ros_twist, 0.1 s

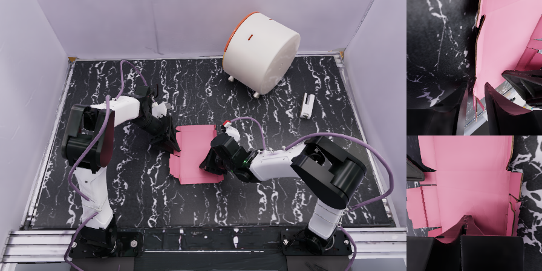R 255 21 18, 53 49 -69, 1 -82 -57, 0. L 315 122 22, -4 -61 -79, 3 -79 61, 24. Camera -183 21 946, 51 0 -86, -1 -100 0

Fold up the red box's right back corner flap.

right_twist: {linear: {x: 0.000, y: 0.000, z: 0.000}, angular: {x: 0.00, y: 0.00, z: 0.00}}
right_gripper: {position: 0.000}
left_twist: {linear: {x: -0.004, y: -0.032, z: -0.001}, angular: {x: 0.04, y: 0.00, z: 0.02}}
left_gripper: {position: 0.019}
